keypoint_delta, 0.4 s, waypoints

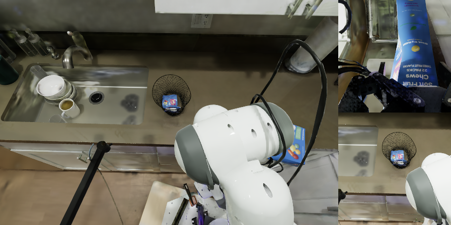R 421 782 229, 87 -8 48, 5 100 7, 88. Camera 813, 0 88 47, 100 0 0

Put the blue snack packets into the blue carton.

R443505473506502494502512492
